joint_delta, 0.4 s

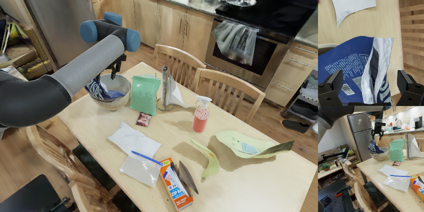R joints -164 -40 42 -74 -81 115, 665 366 301, -33 7 -94, -93 17 34, 68. Camera 298 -327 917, 49 45 -75, 67 -74 0

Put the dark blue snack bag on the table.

R503486564448507506501
